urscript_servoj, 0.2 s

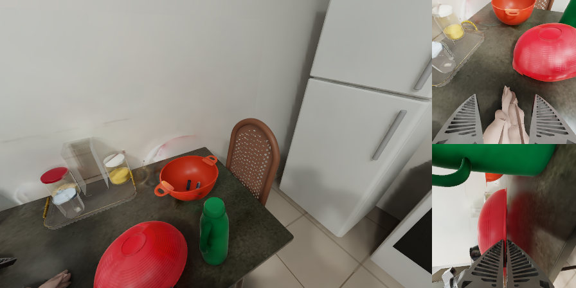R joints -104 -1 -14 -115 59 -32 22, 234 148 68, 61 77 -19, -12 -15 -98, 3. L joints 124 46 -65 -101 -28 11 -67, 247 552 138, 49 -35 -80, -60 -80 -1, 112. Base. Camera 48 24 679, 85 0 -53, 0 -100 0
servoj([-1.8121, -0.0170, -0.2515, -2.0080, 1.0239, -0.5592, 0.3824]) # right
rq_move(249) # right
servoj([2.1646, 0.7950, -1.1430, -1.7591, -0.4833, 0.1966, -1.1663]) # left
rq_move(16) # left
set_base([0.000, 0.000, 0.0000])

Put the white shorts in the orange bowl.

rq_move(255) # right
servoj([2.2858, 0.8299, -1.1771, -1.6794, -0.4955, 0.0873, -1.1827]) # left
rq_move(2) # left
set_base([0.000, 0.000, -0.0007])
